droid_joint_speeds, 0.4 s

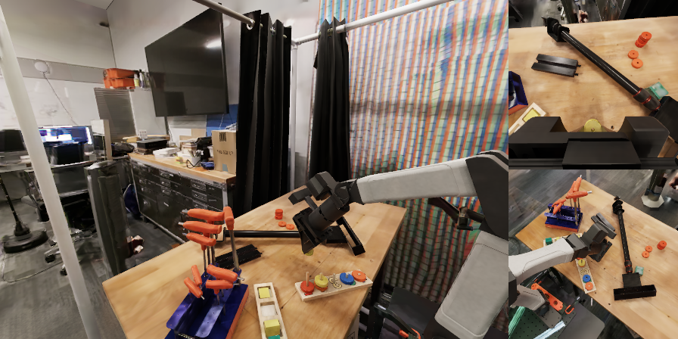R joints -11 82 59 -29 -6 -5, 343 -53 75, 62 -2 -78, -5 -100 -2, 32. Camera 62 454 470, 69 -68 -24, -71 -71 -2

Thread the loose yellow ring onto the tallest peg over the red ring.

[0.12, -0.61, -0.36, -0.04, -0.19, -0.13, 0.71]
